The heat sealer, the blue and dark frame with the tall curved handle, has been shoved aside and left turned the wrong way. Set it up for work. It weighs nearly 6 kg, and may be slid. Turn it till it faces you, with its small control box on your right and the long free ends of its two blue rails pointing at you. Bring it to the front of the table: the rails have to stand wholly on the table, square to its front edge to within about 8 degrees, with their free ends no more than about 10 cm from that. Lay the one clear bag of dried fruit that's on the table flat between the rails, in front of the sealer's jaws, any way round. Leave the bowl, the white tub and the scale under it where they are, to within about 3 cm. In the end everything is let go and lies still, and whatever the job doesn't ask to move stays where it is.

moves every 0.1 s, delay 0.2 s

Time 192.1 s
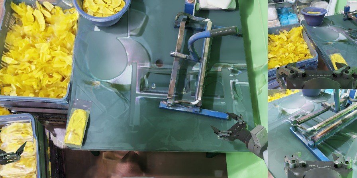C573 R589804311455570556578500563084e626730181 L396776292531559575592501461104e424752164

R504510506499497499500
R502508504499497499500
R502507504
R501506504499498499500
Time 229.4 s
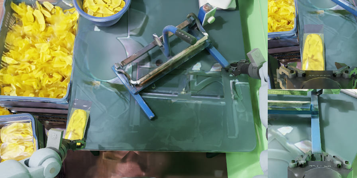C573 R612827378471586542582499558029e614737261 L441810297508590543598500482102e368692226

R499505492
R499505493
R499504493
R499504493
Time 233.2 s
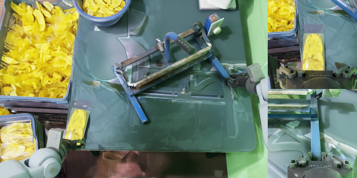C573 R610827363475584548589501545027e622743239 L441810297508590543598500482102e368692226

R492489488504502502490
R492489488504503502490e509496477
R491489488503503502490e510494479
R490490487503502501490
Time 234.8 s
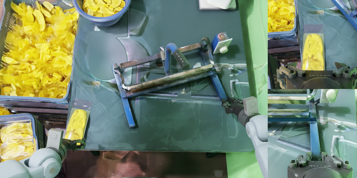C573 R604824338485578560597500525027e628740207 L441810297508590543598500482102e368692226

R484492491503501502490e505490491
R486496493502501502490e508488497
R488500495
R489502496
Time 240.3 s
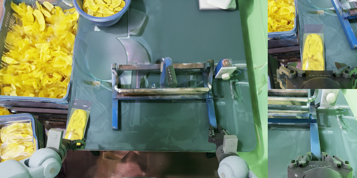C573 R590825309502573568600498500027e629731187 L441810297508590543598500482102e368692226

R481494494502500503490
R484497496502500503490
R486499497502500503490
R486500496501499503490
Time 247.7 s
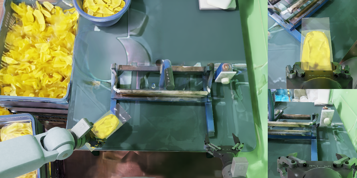C573 R587800297499562579600501501103e633707174 L472812300534590526562499422075e374698246

L534502503500513500490
L533502504500511501490e524497539
L520501503500507501490e518491529
L519502506500507500490
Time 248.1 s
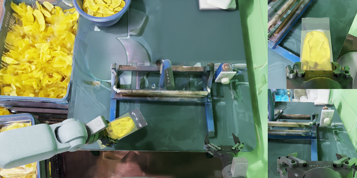C573 R587800297499562579600501501103e633707174 L487812300539590518544499410075e381699259

L526504507499510500490
L534502510500512500490
L519501510500506501490e524488527
L519502510500506501490e527485527
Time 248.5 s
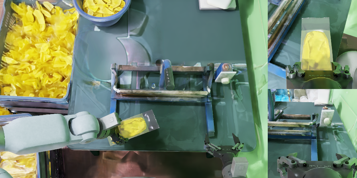C573 R587800297499562579600501501103e633707174 L500812302542590512529499404075e391697273

L525503510500510501490
L533502512500512500490
L519502510501507501490
L519504512501506500490e529490519
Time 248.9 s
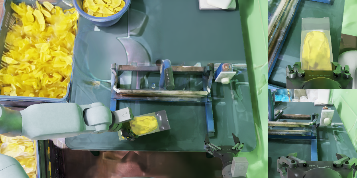C573 R587800297499562579600501501103e633707174 L509812304542590506519498402075e401694283

L526508510500509500490e538490523
L531509514500512501490
L516508511500507501490
L511516512501502501490
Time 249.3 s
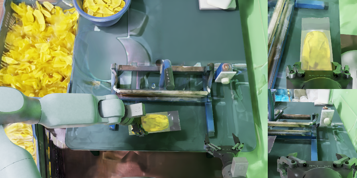C573 R587800297499562579600501501103e633707174 L521814307544590501505498400075e414692291

L514526510500502501490
L517527507e529514509
L508527510
L503529509
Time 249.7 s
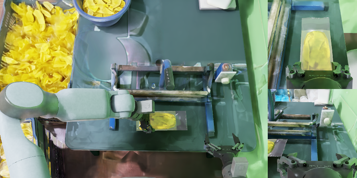C573 R587800297499562579600501501103e633707174 L529822311543590498499499400075e425697296

L499524504
L498516501
L498509501
L498507500
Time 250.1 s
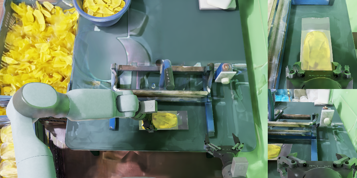C573 R587800297499562579600501501103e633707174 L530829314543590499500499400075e430701297

L498504499500501500518
L498502499500501500518
L498502499499500501515
L498502499499500501505e498504499
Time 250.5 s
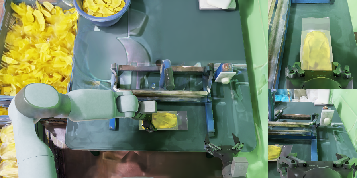C573 R587800297499562579600501501103e633707174 L531831314543590499499500400081e431702297

L498502500e497504498
hold
hold
L498493500
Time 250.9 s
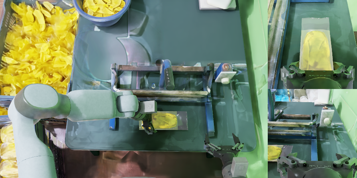C573 R587800297499562579600501501103e633707174 L530831314543590499499499400091e430703297

L496485500
L493470500
L490460498
L486451494
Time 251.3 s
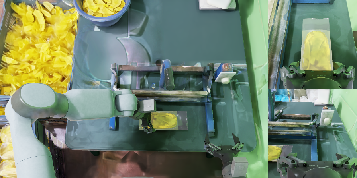C573 R587800297499562579600501501103e633707174 L528828314542591499499499400091e428700296

L482448490
L478449486
L476451484
L486471488
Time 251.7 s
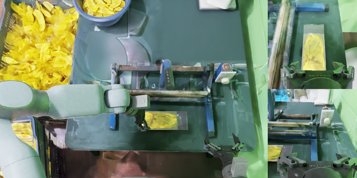C573 R587800297499562579600501501103e633707174 L521809312542591499500499400091e417687293

L497490494
L500500496
hold
hold
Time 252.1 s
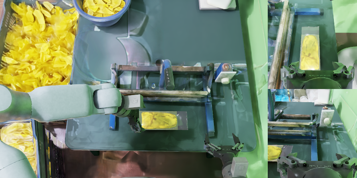C573 R587800297499562579600501501103e633707174 L516799309543590499499499400091e410680289

hold
hold
hold
hold
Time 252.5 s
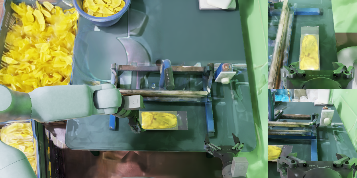C573 R587800297499562579600501501103e633707174 L516799309543590498499499400091e410680289

hold
hold
hold
hold
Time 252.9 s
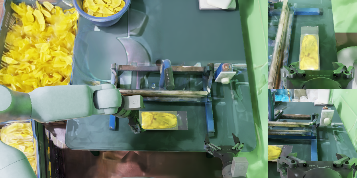C573 R587800297499562579600501501103e633707174 L516799309543590498499499400091e410680289

hold
hold
hold
hold
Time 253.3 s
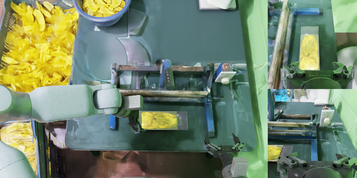C573 R587800297499562579600501501103e633707174 L516799309543590498499499400091e410680289

hold
hold
hold
hold
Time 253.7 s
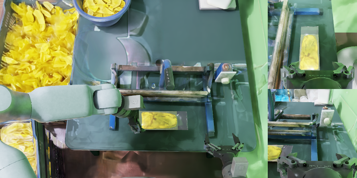C573 R587800297499562579600501501103e633707174 L516799309543590498499499400091e410680289

done
